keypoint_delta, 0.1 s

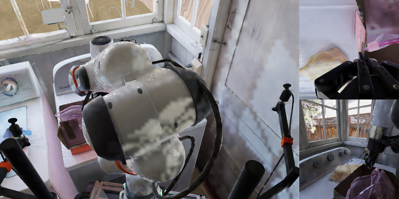R -173 696 715, -4 99 15, -93 1 -36, 4. Camera 892, 0 68 73, 100 0 0

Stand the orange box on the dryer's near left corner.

R497509503493500497501500500
